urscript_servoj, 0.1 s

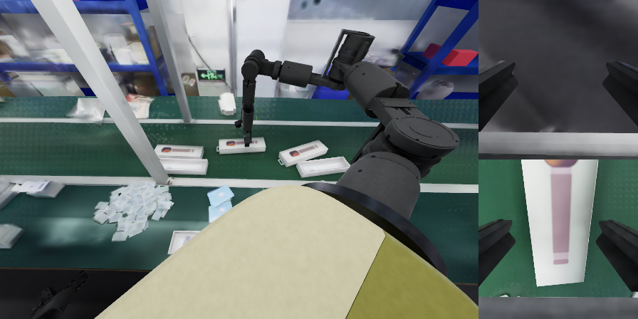R joints 0 43 5 -76 82 92 -23, 537 -481 65, 9 -7 -99, 78 -62 12, 75. L joints -79 -91 105 -100 18 45 -22, 588 402 -173, 72 -1 -69, 2 -100 3, 78. Torso joints 0. Base. Head -42 49. Camera 101 -42 609, 49 -45 -75, -67 -74 0
servoj([-0.0075, 0.7531, 0.0907, -1.3277, 1.4357, 1.6078, -0.3970]) # right
rq_move(8) # right
servoj([-1.3803, -1.5944, 1.8247, -1.7514, 0.3129, 0.7912, -0.3807]) # left
rq_move(0) # left
set_torso([0.000])
set_base([0.000, 0.000, 0.0000])
set_head([-0.7404, 0.8497])

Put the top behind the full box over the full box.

servoj([-0.0089, 0.7545, 0.0911, -1.3201, 1.4329, 1.6067, -0.3975]) # right
rq_move(0) # right
set_head([-0.7391, 0.8488])
